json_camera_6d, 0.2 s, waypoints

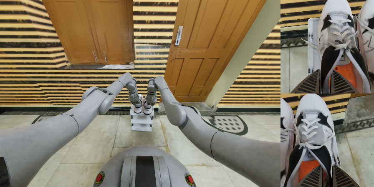R 114 126 865, 8 56 82, 98 12 -17, 19. L -57 114 884, 3 56 82, 99 7 -8, 20. Base. Camera 984, 0 -84 -55
{"right": {"position": [0.114, 0.126, 0.865], "rotation": [0.192, -0.819, 0.541, 0.978, 0.116, -0.171], "gripper": 0.019}, "left": {"position": [-0.057, 0.114, 0.884], "rotation": [0.102, -0.822, 0.560, 0.994, 0.069, -0.080], "gripper": 0.020}, "base": [0.000, 0.000, 0.000]}

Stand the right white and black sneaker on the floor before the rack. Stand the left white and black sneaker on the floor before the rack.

{"right": {"position": [0.116, 0.124, 0.861], "rotation": [0.190, -0.823, 0.535, 0.978, 0.114, -0.173], "gripper": 0.000}, "left": {"position": [-0.054, 0.106, 0.880], "rotation": [0.096, -0.832, 0.547, 0.995, 0.062, -0.081], "gripper": 0.000}, "base": [0.000, 0.000, 0.000]}
